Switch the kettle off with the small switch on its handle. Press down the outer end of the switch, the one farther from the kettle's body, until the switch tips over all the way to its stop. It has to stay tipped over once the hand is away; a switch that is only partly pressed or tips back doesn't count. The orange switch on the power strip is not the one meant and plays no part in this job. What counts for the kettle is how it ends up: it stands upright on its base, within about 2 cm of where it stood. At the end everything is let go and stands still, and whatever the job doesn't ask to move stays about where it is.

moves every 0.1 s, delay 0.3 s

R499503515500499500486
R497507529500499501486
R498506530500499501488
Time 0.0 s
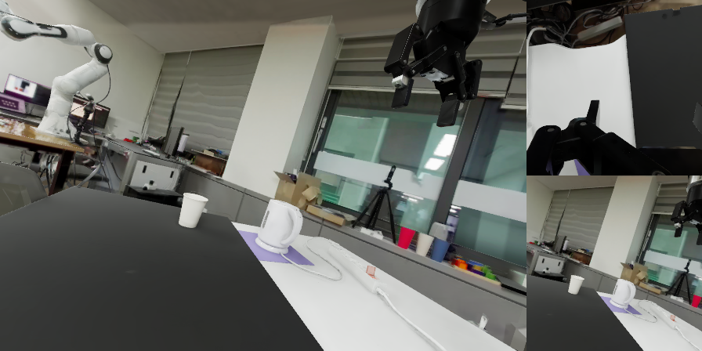C501 R551466326507600501404507472088e608392223

R498507539500498500484
R498506546500497500485
R497506552500496500488
R498505544500497499500
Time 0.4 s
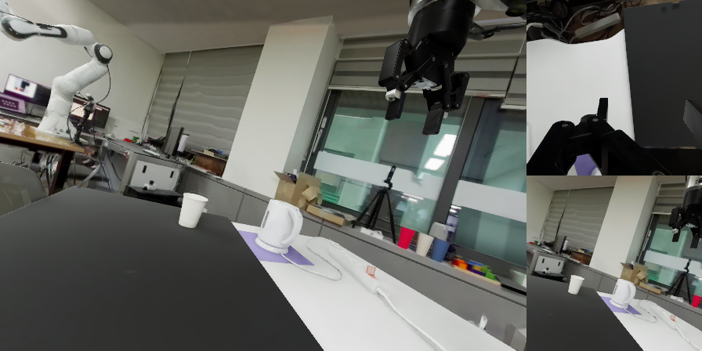C501 R550469331506600501404506473072e606391227

R498506546500497499485
R497506549500496499485
R497507554501496500488
R498505545500497500500
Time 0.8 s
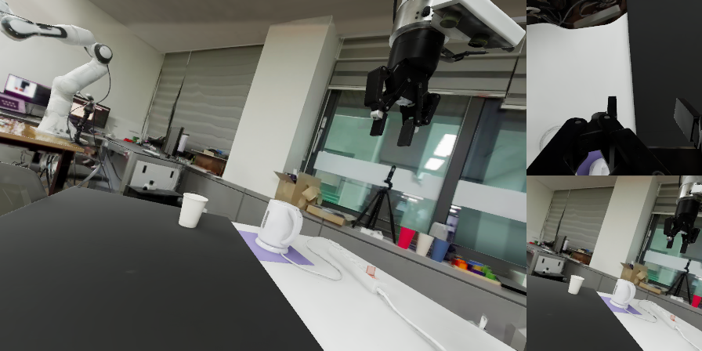C501 R549472342505600501404505471057e602387236

R498506547500497500486
R497507549500496500486
R497508554501496500489
R498506545501497499500
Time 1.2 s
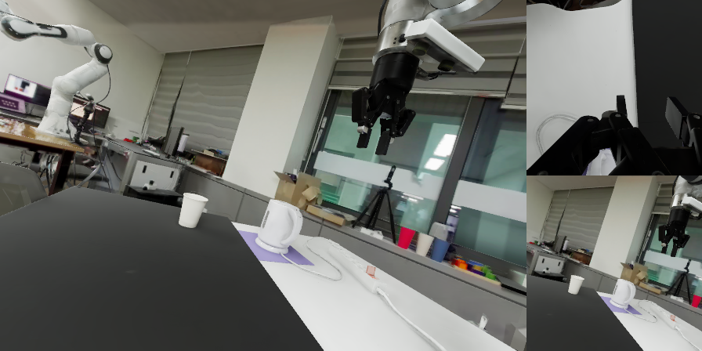C501 R548475353504600501405504470042e598385246

R498508547501497499486
R497508549501496499485
R497509553501496500488
R498507545500496500500
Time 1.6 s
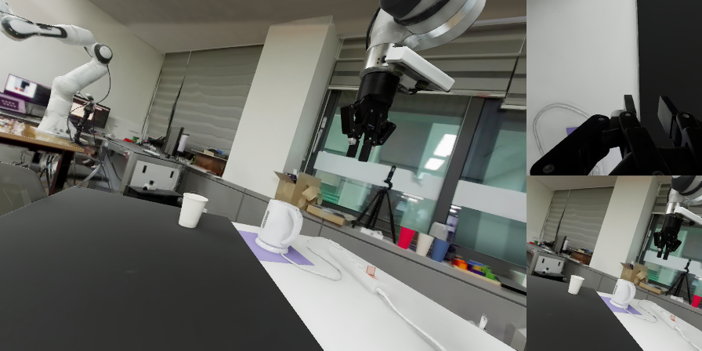C501 R547478365503600502405503468028e594384257

R498509547500496500485
R497511549501496500485
R496512554501496500488
R496510545501497500500
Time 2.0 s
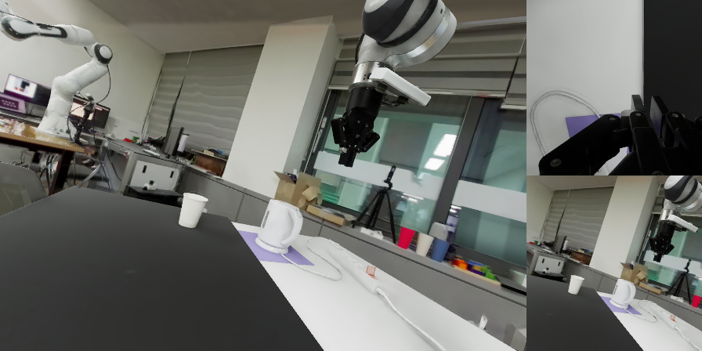C501 R546481376502600502406503466013e590385267

R496511547500497500500
R496512549501497500500
R495513553501496501500
R496510545501497501500
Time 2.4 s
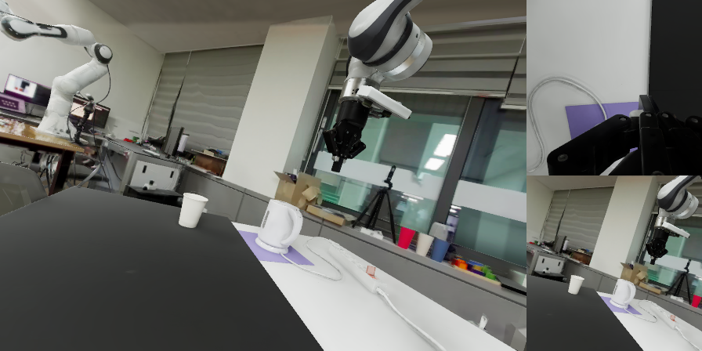C501 R546485387502600502407503464000e586388278

R496512546500497501500
R495514548500497501500
R494515552501496502500
R495513544500497502500
